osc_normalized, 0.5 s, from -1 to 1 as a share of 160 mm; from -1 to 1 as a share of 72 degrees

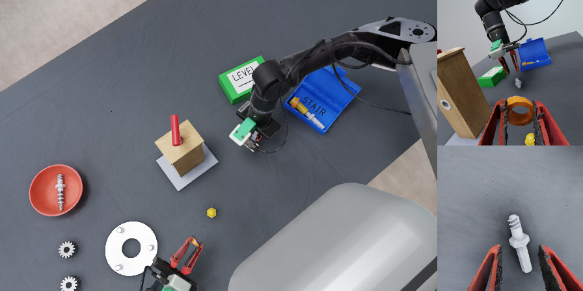R 376 -189 76, -10 19 -98, 99 14 -8, 27. L 250 110 149, 28 -96 4, -90 -28 -33, 24. Camera 222 61 919, 21 -17 -96, -63 -77 0

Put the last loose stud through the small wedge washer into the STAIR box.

[0.069, -0.098, -0.097, -0.048, -0.078, 0.182, 0.48, 0.000, 0.000, 0.000, 0.000, 0.000, 0.000, 0.78]
